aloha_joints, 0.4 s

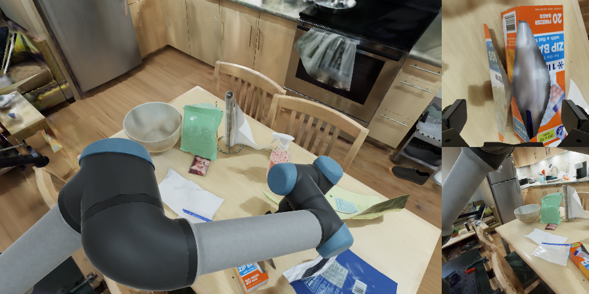R joints -208 -36 60 -87 -92 92, 657 -207 128, -42 18 -89, -77 44 46, 85. Camera 298 -327 917, 49 45 -75, 67 -74 0
[-3.627, -0.631, 1.046, -1.510, -1.613, 1.602, 1.00]

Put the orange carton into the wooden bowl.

[-3.611, -0.575, 0.982, -1.428, -1.603, 1.510, 1.00]
